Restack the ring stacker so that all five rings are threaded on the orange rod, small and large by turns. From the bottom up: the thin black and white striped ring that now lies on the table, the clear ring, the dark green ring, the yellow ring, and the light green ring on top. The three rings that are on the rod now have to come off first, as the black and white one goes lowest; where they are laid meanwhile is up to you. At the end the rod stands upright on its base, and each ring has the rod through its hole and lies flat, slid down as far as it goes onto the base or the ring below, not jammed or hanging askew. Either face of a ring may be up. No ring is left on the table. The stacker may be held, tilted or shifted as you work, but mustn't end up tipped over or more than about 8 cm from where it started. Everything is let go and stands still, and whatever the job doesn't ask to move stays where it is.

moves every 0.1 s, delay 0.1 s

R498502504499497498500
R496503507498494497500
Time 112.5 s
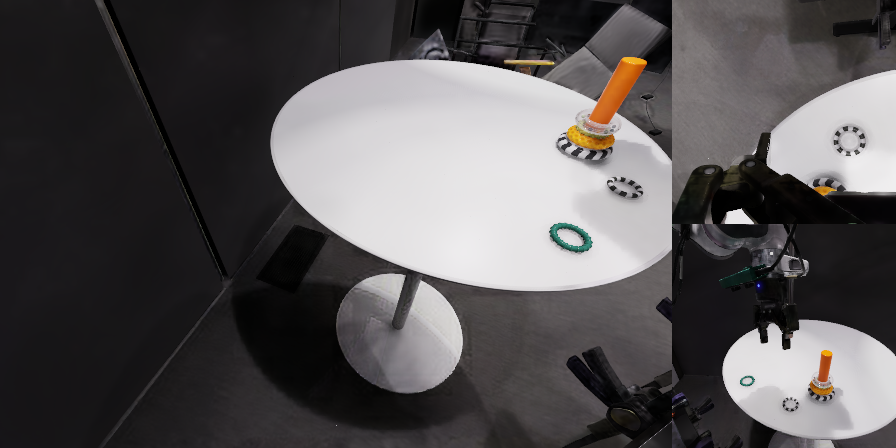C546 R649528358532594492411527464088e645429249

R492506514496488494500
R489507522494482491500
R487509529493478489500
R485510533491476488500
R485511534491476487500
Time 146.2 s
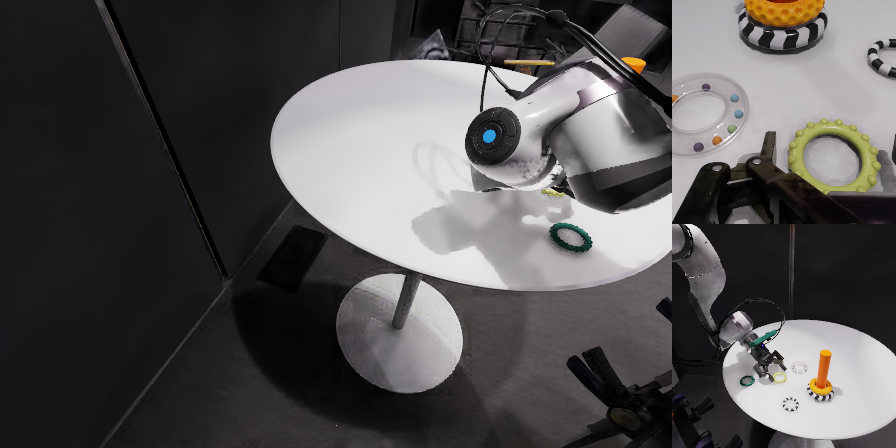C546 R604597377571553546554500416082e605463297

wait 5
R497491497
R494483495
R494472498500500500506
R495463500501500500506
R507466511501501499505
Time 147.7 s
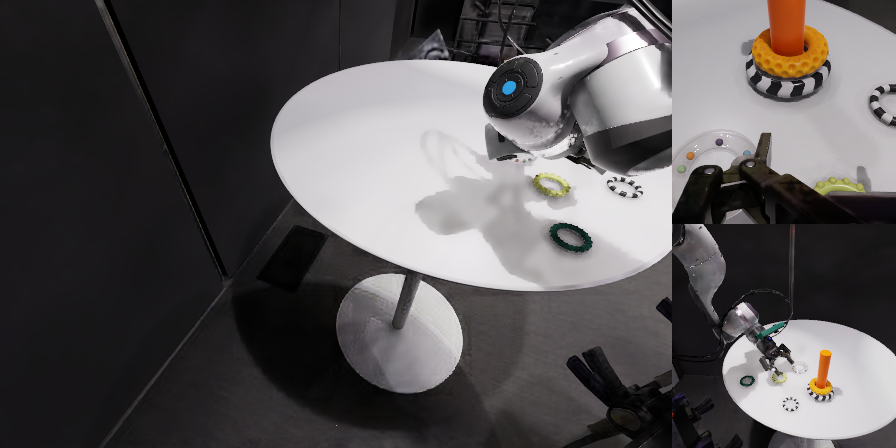C546 R611586384572553544552500414088e611458296

R525495540501502500500
R524496540
R521499539
R513501530
R511506526501499498500
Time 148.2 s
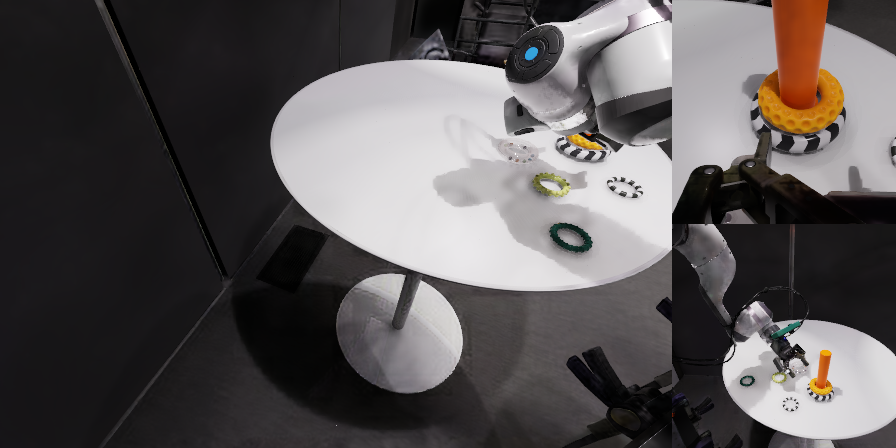C546 R622583395573555540548500412088e615458299

R510508523
R510509522
R509509521
R508508519
R504506516
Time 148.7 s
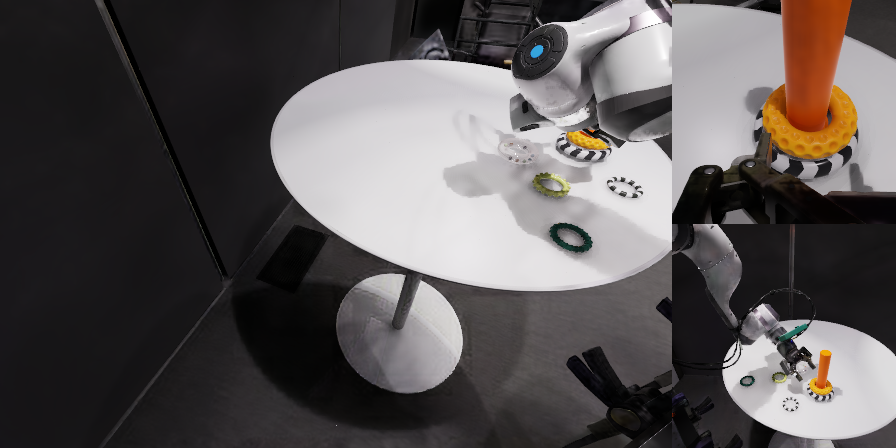C546 R627584400574555540548500412088e616460301

R503506515
R503506515
R504507515
R506508515
R504507514
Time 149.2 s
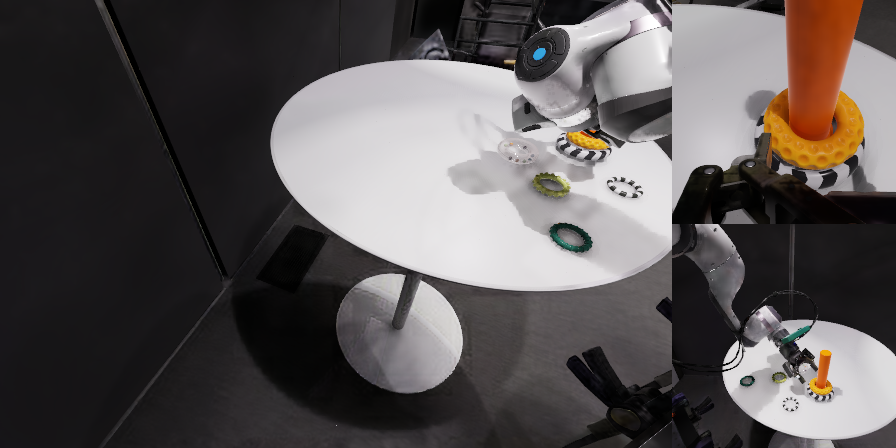C546 R629586402574555540548499412088e617462303

R502505513
R499504512
R498503511
R498503510
R499503508
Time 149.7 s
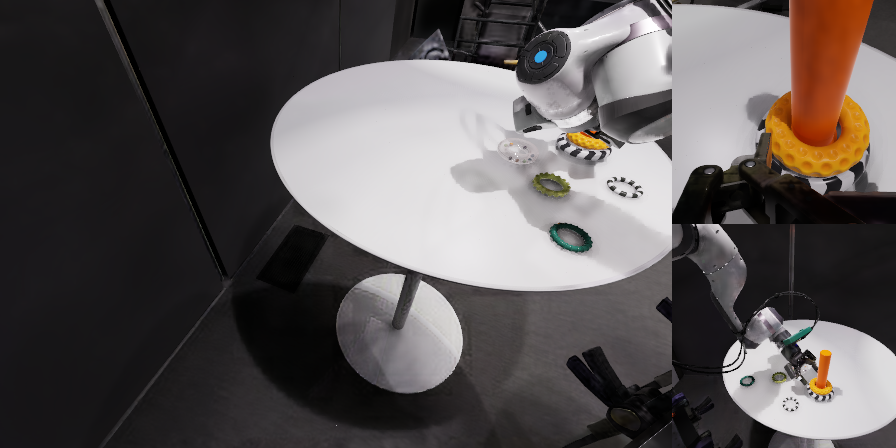C546 R630586403574554540548499412088e617463304

R499503506
R500501503
hold
hold
hold
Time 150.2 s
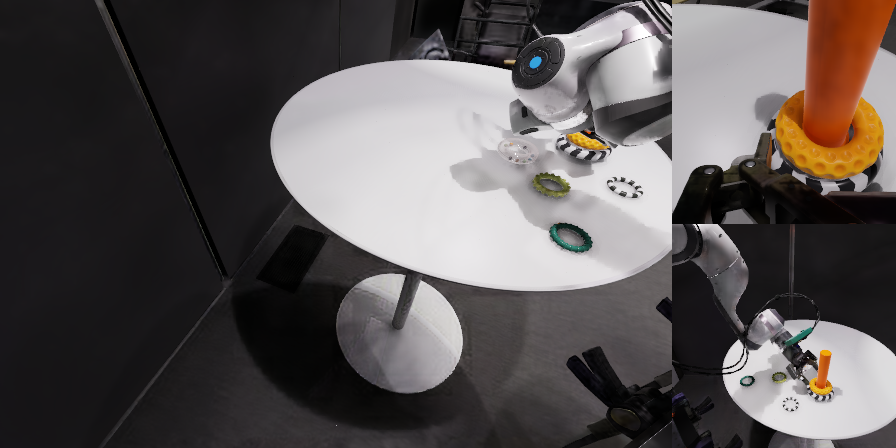C546 R630588405574553542549499413088e616464305

hold
hold
hold
hold
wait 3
R502502500500501500500
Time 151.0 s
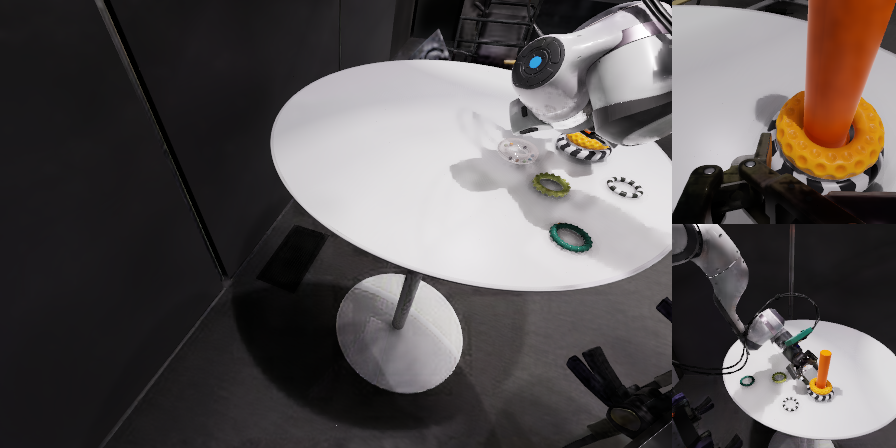C546 R630587405574553542549500413088e616464305

R503505501
R504508502
R505511503
R504511503
R504511505500501500500
R504511506
R503510507
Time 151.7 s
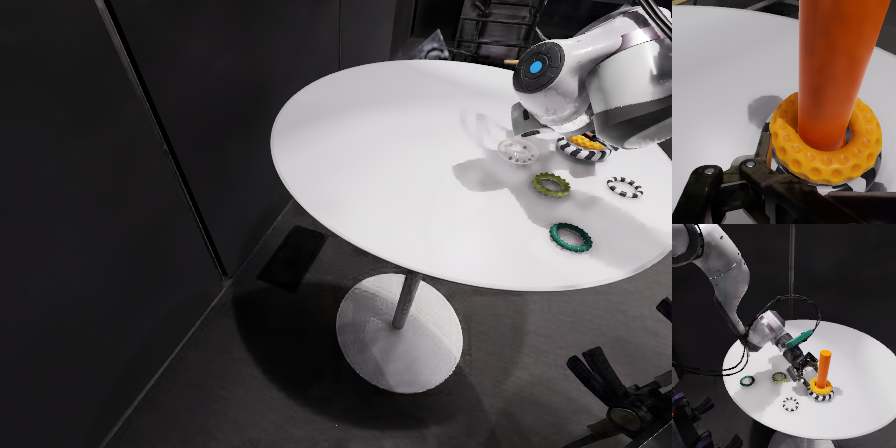C546 R632589405575553541548500412088e616465305

R503510507
R503509507
R504509507
R505509508
R504508507
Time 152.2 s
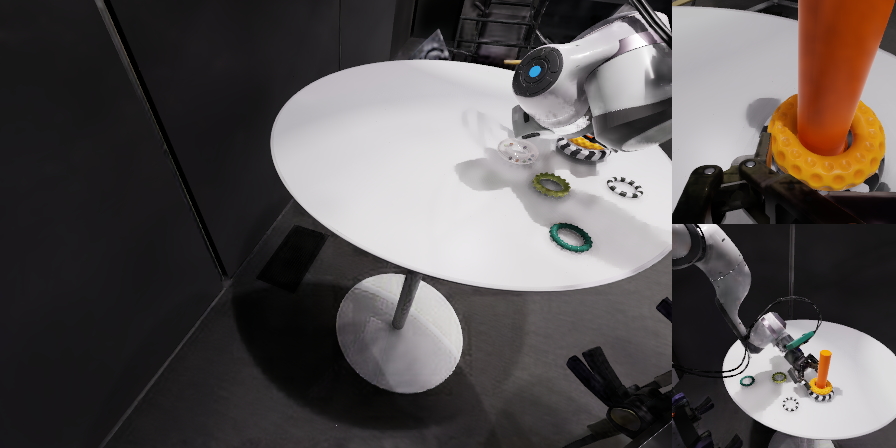C546 R633590406575552541548500412088e616466306

R502508507
R500508506
R499507505
R499507505
R499507505
R500506504
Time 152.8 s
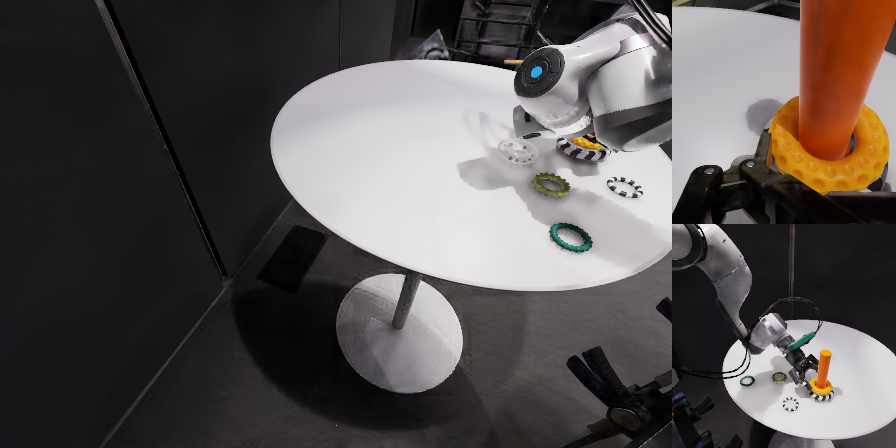C546 R634591406575552541548500412088e616467307

R500505503
R500503502500500501485
R499501501500500500485
R499500500500500500487
R499500499499500500488
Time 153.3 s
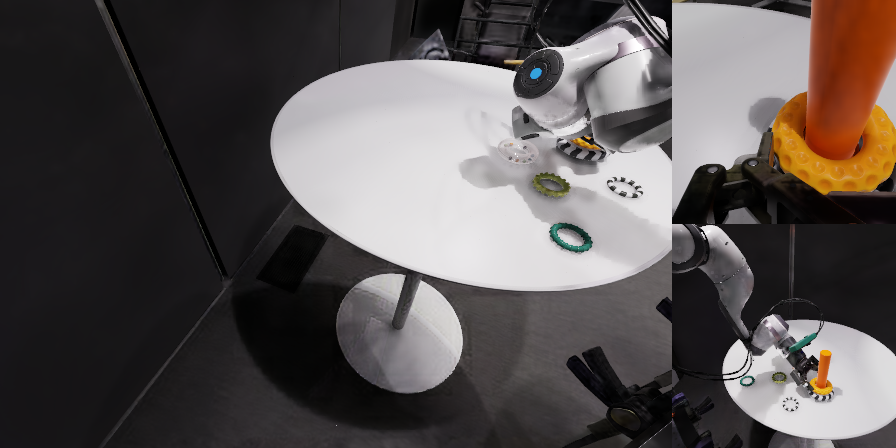C546 R634592408575553541548501412085e617468308

R499500498499500500488
R499500498
R499500498
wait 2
R500500498
R500500498
R500500498
R500500498
R500500498
R500500498
R500500498
R500500498
R500500498
R501500498
R501500498
R501500498
R501500498
R502494498
R502488497
R502477496
R502467495
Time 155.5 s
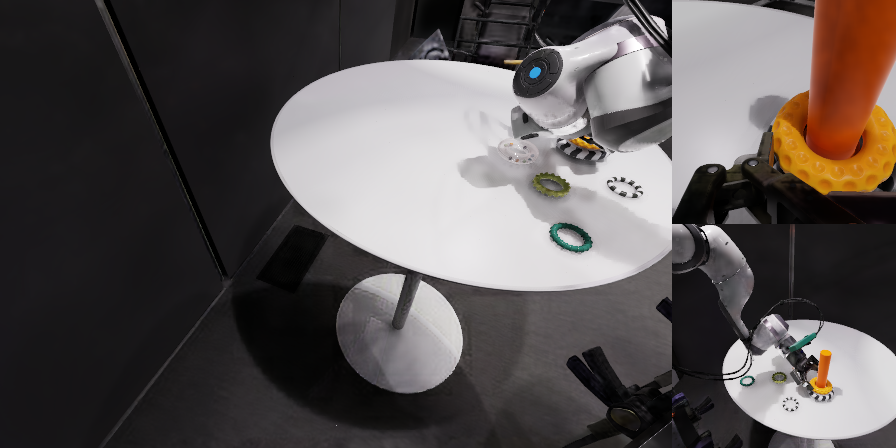C546 R634592408574553541548500412085e617467307

R502454496
R502445497
R502436497
R502431497
R503428496
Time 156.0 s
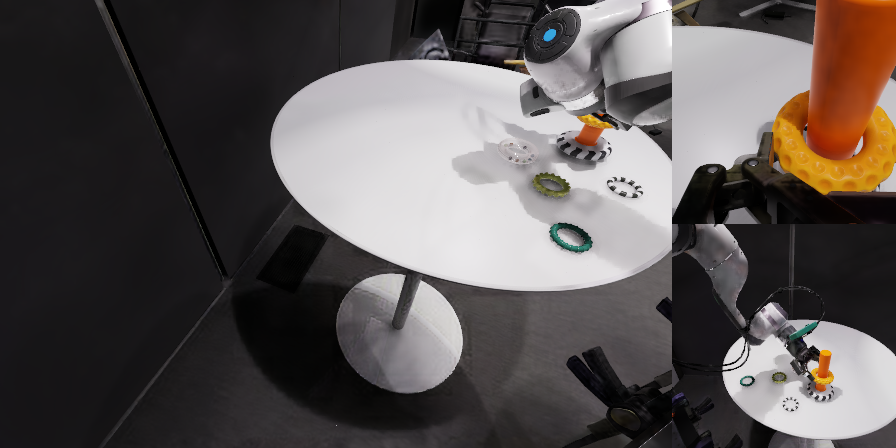C546 R633578408574553541548499413085e619460302

R503428496
R503428495
R503429495
R493434491
R483440488
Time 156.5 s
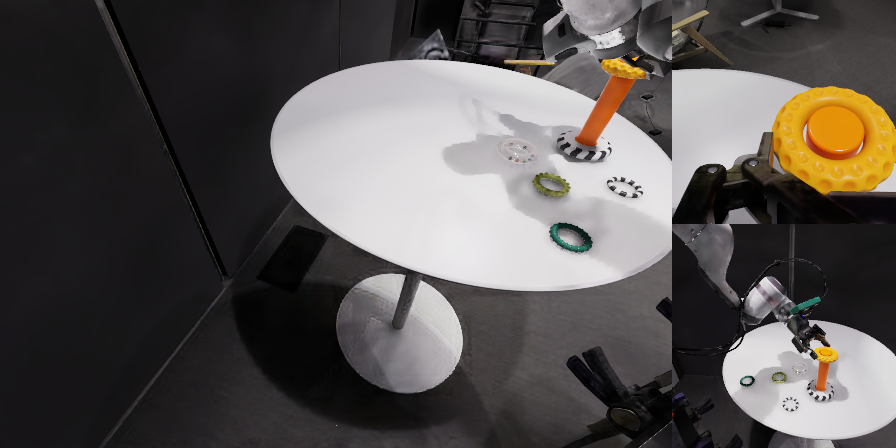C546 R632553409574553541548499413085e623449293

R471460483
R462478480
R458491479
R470496485
R472501488502502500490
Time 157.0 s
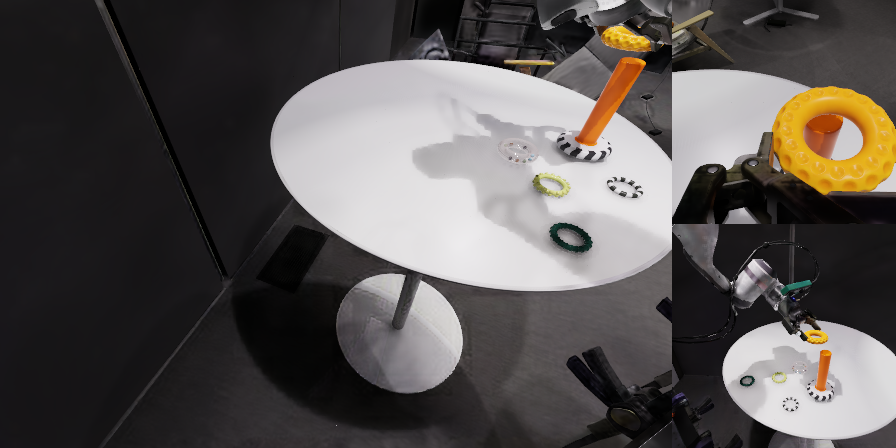C546 R620542403574554541549498413085e622445287

R471506489503503500490
R466510488503503500490
R472508492504503500490
R471513495504503500490
R471518496504504500490
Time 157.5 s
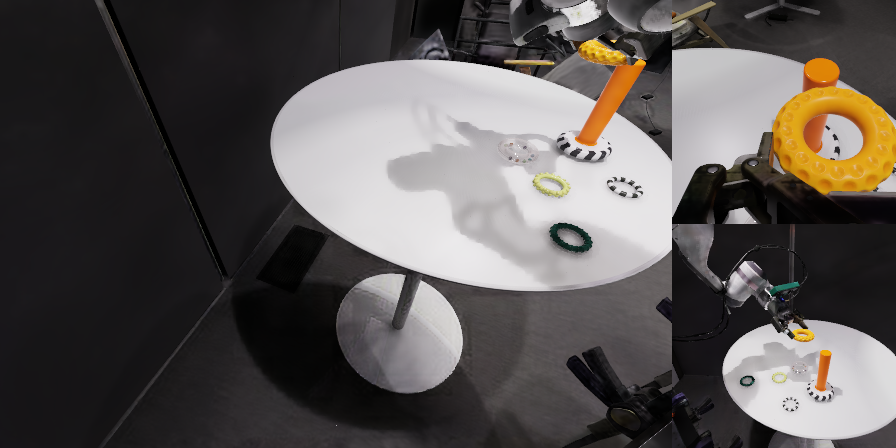C546 R608546397573554541550497414085e618446286

R467523496504504500490
R474518499504504500490
R474521499504504500490
R474524499504504500490
R471528498504504500490
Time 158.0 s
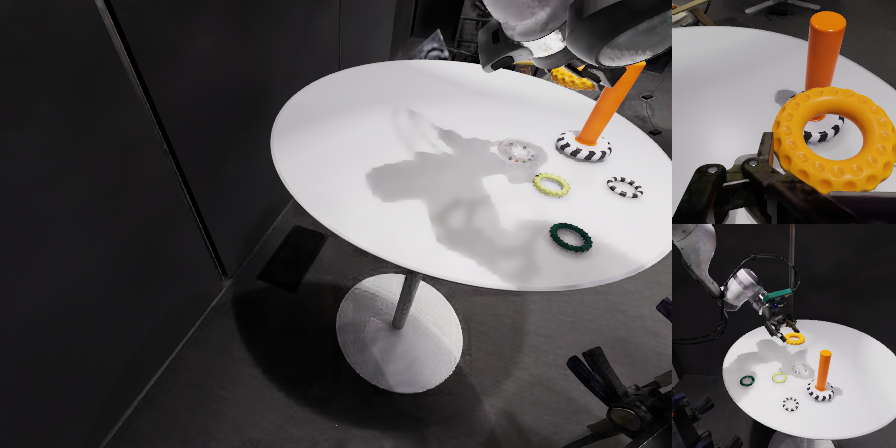C546 R599555393573555541550497414085e613450289

R477521500504503499490
R476523500504503499490
R474525500505504500490
R471529498505504500490
R476521500505504500490
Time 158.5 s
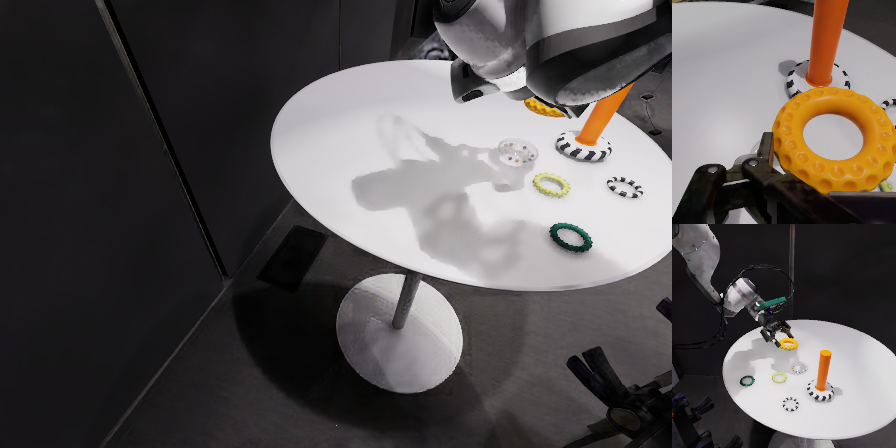C546 R590566389573555540550497413085e607457292

R475523500504503499490
R474525500504503500490
R470529498505503500490
R476522500505504500490
R477525500505504499490
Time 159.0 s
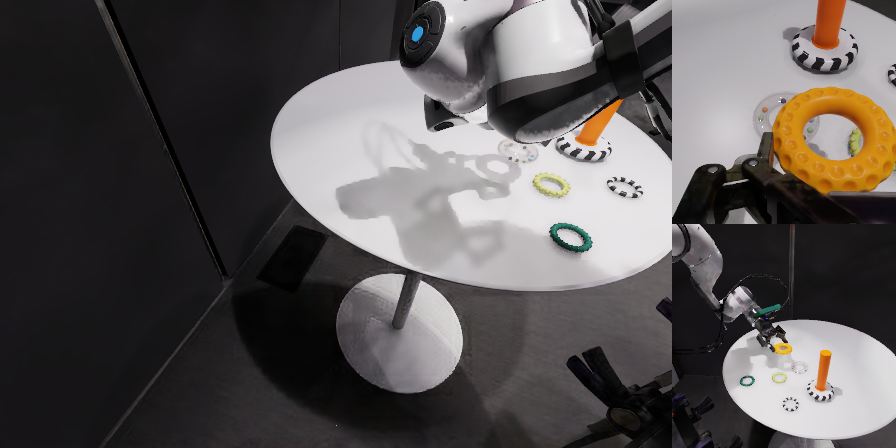C546 R581577386573555540550497414085e601464295

R479527502505504499490
R479529502505503500490
R482525503505503500490
R486522504505503499490
R490518506505503499490
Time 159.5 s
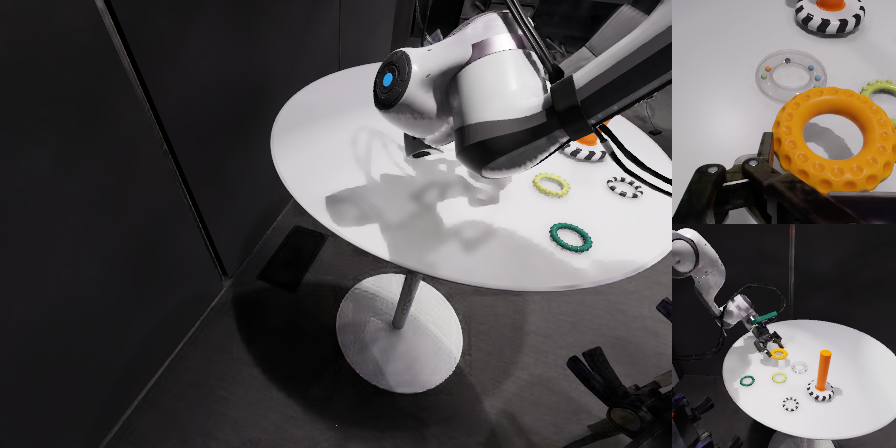C546 R575588383573555540550497413085e596473297

R493515507505503500490
R494512507505503500490
R495509508505503500490
R495506508505502500490
R495505507505502500490
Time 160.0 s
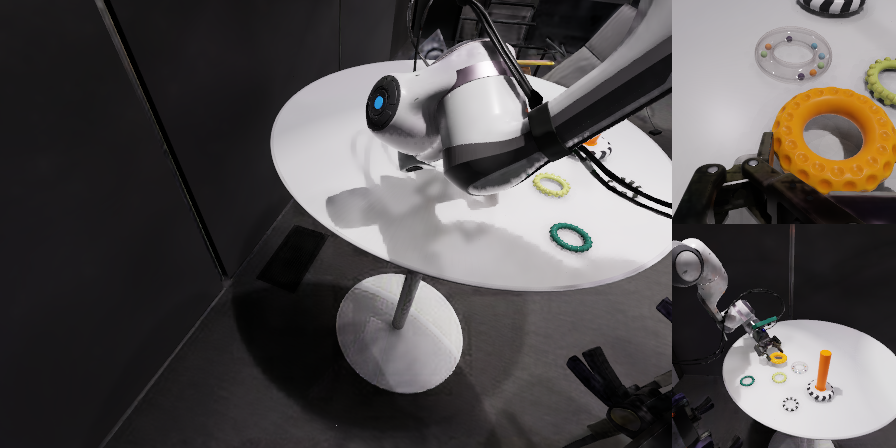C546 R574594383574555539549496413085e594478299

R495506507505502500490
R495506507505502500490
R495505507505502500490
R495503508505502500490
R495500508506502500490
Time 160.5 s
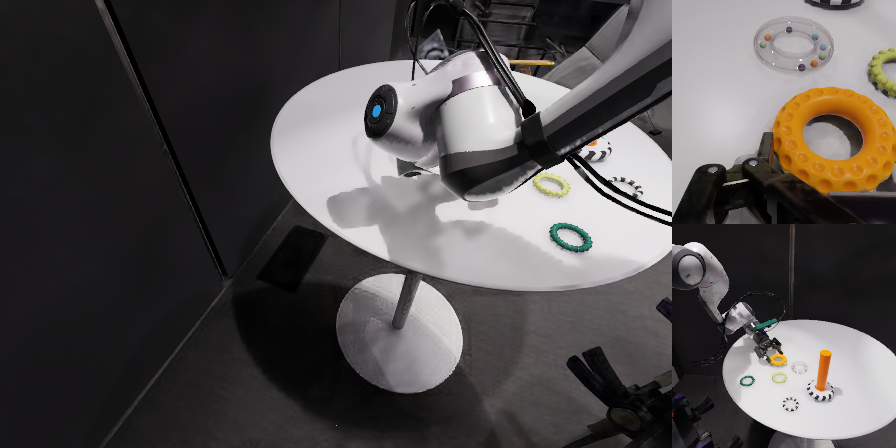C546 R574597383574555539549496413085e593480299

R495499508506502500490
R496498507505502500490
R496498507505502500490
R498498506505501499490
R499498505504501499490
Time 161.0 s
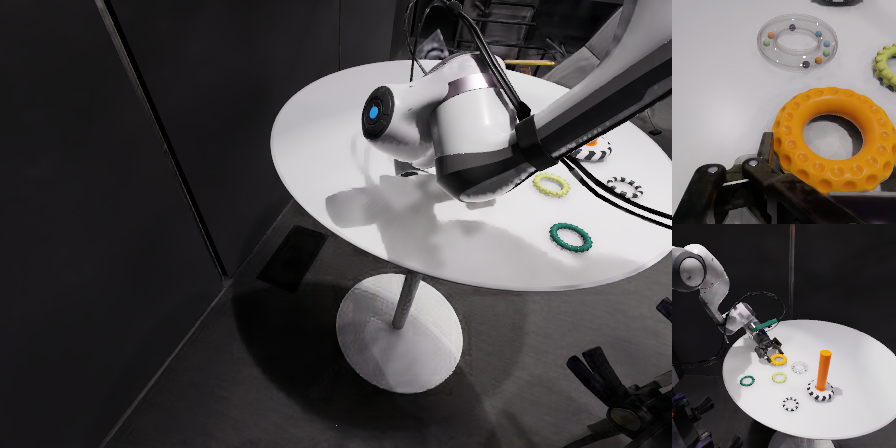C546 R573598384574554539548498412085e593481299

R500498502
R501498501
hold
hold
hold
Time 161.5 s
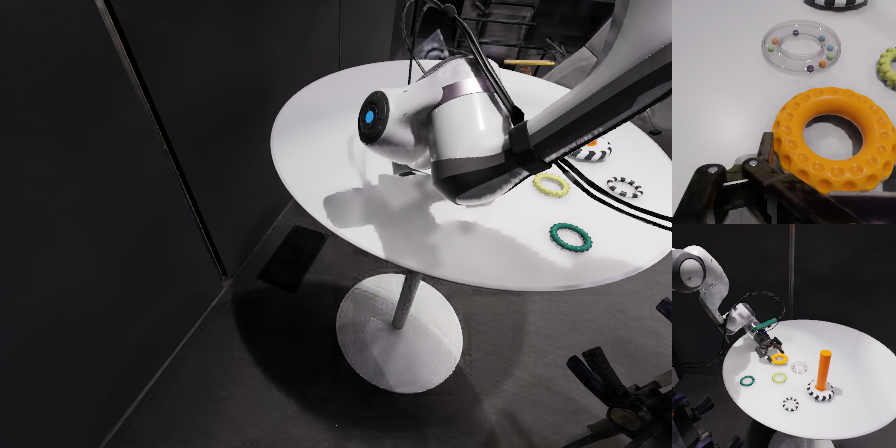C546 R572597385575552541547501412085e591482299

hold
hold
hold
R500500499499500500514
hold
hold
